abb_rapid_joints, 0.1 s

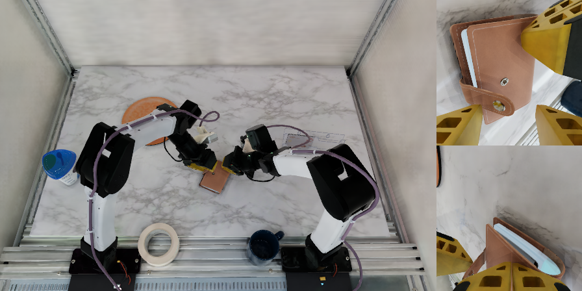R joints 30 99 44 2 -31 55, 293 -43 33, 20 70 -69, -19 -66 -73, 0. L joints -30 118 84 -55 38 -5, 271 14 55, -32 -53 -78, -35 -70 62, 40. Camera -164 -6 944, 51 -2 -86, -1 -100 1
T_ROB_R: MoveAbsJ [30.2,99.2,43.8,2.4,-31.2,54.8], vmax, fine, tool0;
T_ROB_R: g_MoveTo 0.0;
T_ROB_L: MoveAbsJ [-30.4,117.6,84.2,-55.2,37.7,-4.7], vmax, fine, tool0;
T_ROB_L: g_MoveTo 39.9;

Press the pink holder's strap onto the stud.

T_ROB_R: MoveAbsJ [30.5,99.8,43.1,0.6,-29.7,55.3], vmax, fine, tool0;
T_ROB_L: MoveAbsJ [-30.5,117.2,84.5,-54.5,38.8,-4.9], vmax, fine, tool0;
T_ROB_L: g_MoveTo 39.4;
